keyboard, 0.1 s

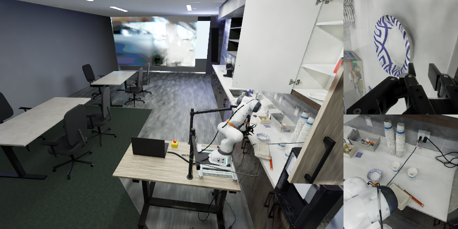R 996 1122 1658, 79 61 1, -61 79 3, 25. Camera 1191, 0 46 89, 100 0 0

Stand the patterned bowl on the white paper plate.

-
